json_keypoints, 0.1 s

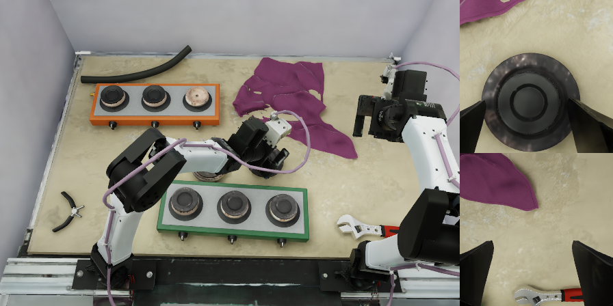R 337 -355 163, 54 -8 -84, -15 -99 0, 87. L 339 -82 31, 48 -59 -65, -77 -64 0, 87. Camera -175 32 962, 49 -1 -87, 1 -100 1
{"right": {"points": [272.4, -345.0, 264.1, 344.8, -302.0, 163.3, 328.5, -407.5, 163.2]}, "left": {"points": [281.3, -12.1, 108.8, 298.0, -116.5, 30.7, 380.7, -48.2, 30.9]}}

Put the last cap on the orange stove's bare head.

{"right": {"points": [272.4, -345.0, 263.9, 345.0, -301.5, 163.2, 328.5, -408.1, 163.0]}, "left": {"points": [281.5, -13.8, 104.1, 298.6, -119.7, 27.8, 382.2, -51.0, 27.8]}}
